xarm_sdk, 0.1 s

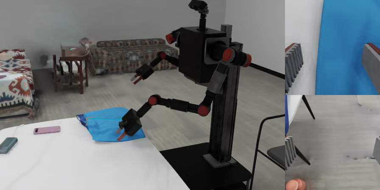R 318 -411 172, 80 -2 -61, -2 -100 1, 70. L 599 152 41, 62 -26 -74, -10 -96 25, 52. Camera 1029 1741 888, -32 -88 -34, -94 34 0
right.set_servo_cartesian([317.8, -410.9, 171.7, 179.4, -52.7, -0.7])
right.set_gripper_position(850)
left.set_servo_cartesian([599.2, 152.3, 40.6, 161.1, -38.3, 6.2])
left.set_gripper_position(636)

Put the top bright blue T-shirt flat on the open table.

right.set_servo_cartesian([317.8, -410.9, 171.7, 179.4, -52.8, -0.7])
left.set_servo_cartesian([599.2, 152.3, 36.6, 161.0, -38.2, 6.3])
